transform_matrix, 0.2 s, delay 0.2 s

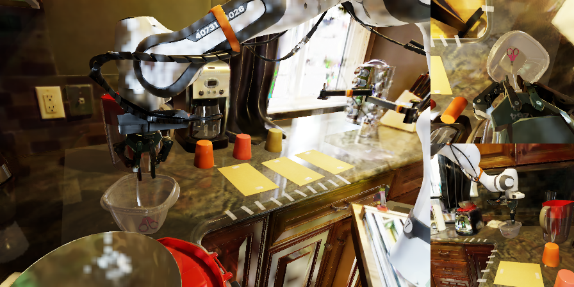R 664 147 112, 2 0 -100, 67 74 1, 27. Camera 326 593 416, 31 -87 -37, -94 -35 4
matrix: -0.739 0.673 0.018 0.664 0.673 0.739 -0.002 0.147 -0.014 0.011 -1.000 0.112; gripper: 0.027

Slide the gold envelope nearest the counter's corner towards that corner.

matrix: -0.739 0.674 -0.002 0.578 0.674 0.739 0.008 0.032 0.007 0.005 -1.000 0.127; gripper: 0.018
